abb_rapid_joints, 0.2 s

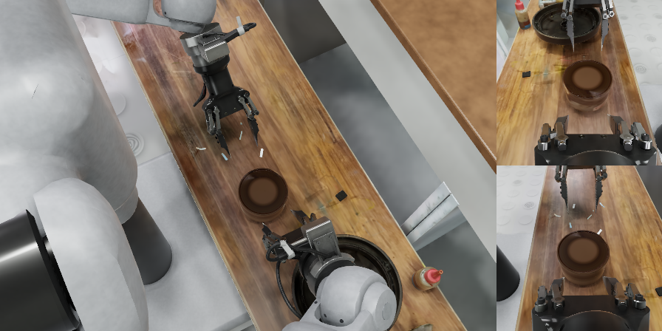R joints -70 44 7 100 -5 -4 -60, 272 -120 86, 0 67 -75, 100 0 -1, 58. L joints 67 -55 -3 -103 13 13 61, 276 45 86, 1 -67 -74, -100 -1 -1, 58. Camera 106 -327 995, 17 34 -93, 90 -44 0
T_ROB_R: MoveAbsJ [-70.2,44.4,7.2,99.5,-5.4,-4.4,-60.3], vmax, fine, tool0;
T_ROB_R: g_MoveTo 58.3;
T_ROB_L: MoveAbsJ [67.3,-54.5,-2.9,-103.0,13.0,13.4,60.6], vmax, fine, tool0;
T_ROB_L: g_MoveTo 57.6;

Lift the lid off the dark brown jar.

T_ROB_R: MoveAbsJ [-69.7,45.6,6.3,98.1,-6.4,-3.8,-59.6], vmax, fine, tool0;
T_ROB_R: g_MoveTo 57.4;
T_ROB_L: MoveAbsJ [66.8,-55.8,-1.9,-101.5,13.9,12.9,60.0], vmax, fine, tool0;
T_ROB_L: g_MoveTo 56.8;
